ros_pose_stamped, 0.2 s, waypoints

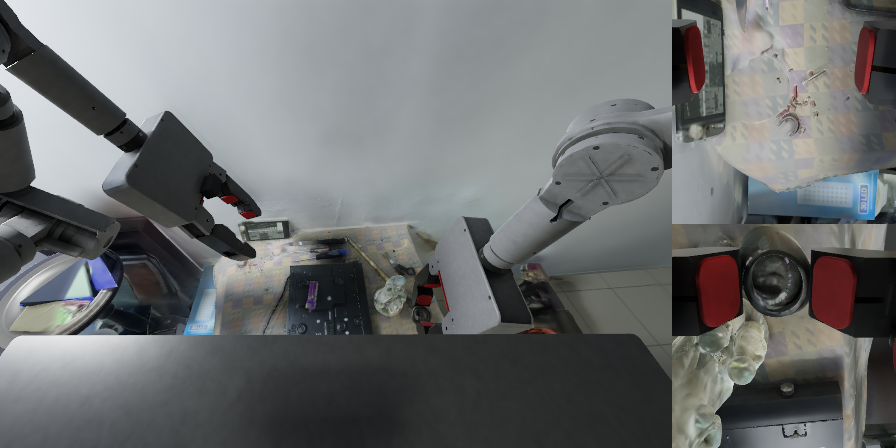R 295 -218 61, -1 5 -100, -100 7 1, 20. L 476 212 161, 8 -31 -95, -100 -3 -8, 106. Base. Head 0 52. Camera 139 -1 638, 61 -1 -79, -1 -100 1
right_pose: {position: {x: 0.2951, y: -0.2180, z: 0.0610}, orientation: {x: -0.683, y: 0.730, z: 0.020, w: 0.013}}
right_gripper: {position: 0.0201}
left_pose: {position: {x: 0.4757, y: 0.2124, z: 0.1614}, orientation: {x: 0.702, y: -0.693, z: 0.140, w: 0.081}}
left_gripper: {position: 0.1060}
base: {forward: 0.0000, left: 0.0000, turn_left: 0.000}
head: {pan: 0.000, tilt: 0.906}

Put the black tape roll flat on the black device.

right_pose: {position: {x: 0.2953, y: -0.2184, z: 0.0627}, orientation: {x: -0.683, y: 0.730, z: 0.021, w: 0.013}}
right_gripper: {position: 0.0114}
left_pose: {position: {x: 0.4758, y: 0.2125, z: 0.1614}, orientation: {x: 0.703, y: -0.693, z: 0.140, w: 0.081}}
head: {pan: 0.000, tilt: 0.905}
